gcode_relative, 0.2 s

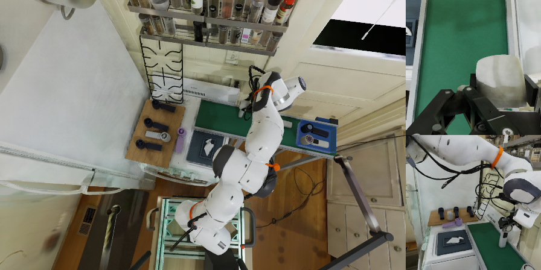R 640 -209 202, 9 56 -82, 99 -17 0, 56. Camera 132 -7 1152, 31 3 -95, 6 -100 -1

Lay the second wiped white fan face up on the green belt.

G91 G1 X-1.0 Y0.0 Z2.6 A-1.2 B0.1 C0.0 S15.6
